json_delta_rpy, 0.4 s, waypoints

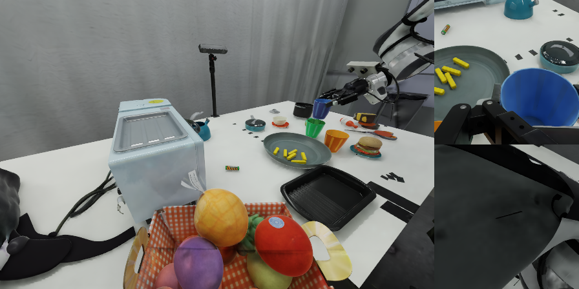R 636 -266 170, 57 70 -42, 78 -63 0, 72. Camera 404 517 361, 68 -53 -51, -63 -78 -2

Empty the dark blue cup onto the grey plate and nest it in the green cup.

{"arm": {"position": {"x": 1.5, "y": 1.3, "z": -11.2}, "rotation": {"roll": 0.1, "pitch": -0.1, "yaw": 0.0}, "grip": 0.38}}
